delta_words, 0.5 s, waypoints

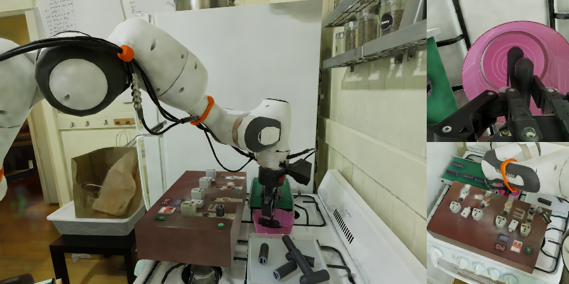R 147 377 685, -5 100 3, -38 1 -92, 20. Camera 420, -1 20 98, 100 4 0

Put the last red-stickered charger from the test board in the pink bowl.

R right 8 down 3 away 2 tipnear 1 tipright 2 close 20
